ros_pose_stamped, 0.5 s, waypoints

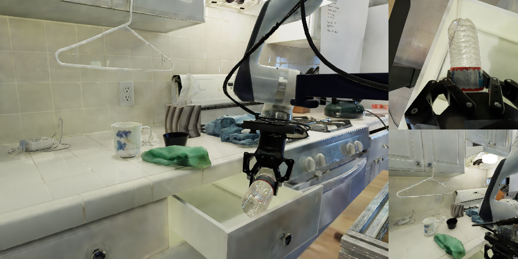R 326 76 -59, -11 41 -90, 97 25 0, 63. Camera -28 669 249, 71 -67 -20, -69 -73 0
pose: {position: {x: 0.3260, y: 0.0756, z: -0.0595}, orientation: {x: -0.598, y: -0.771, z: -0.133, w: 0.175}}
gripper: {position: 0.0634}

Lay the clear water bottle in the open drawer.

pose: {position: {x: 0.3303, y: 0.0774, z: -0.1512}, orientation: {x: -0.601, y: -0.768, z: -0.133, w: 0.174}}
gripper: {position: 0.0626}
